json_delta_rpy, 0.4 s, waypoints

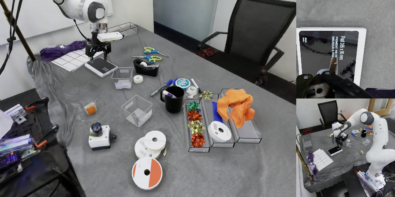R 528 187 86, -26 -3 -96, -94 -22 26, 89. Camera 267 -716 612, 39 62 -68, 82 -58 -5

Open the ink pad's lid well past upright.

{"arm": {"position": {"x": 42.6, "y": 52.4, "z": -21.2}, "rotation": {"roll": -2.7, "pitch": 3.7, "yaw": -1.3}, "grip": 0.99}}
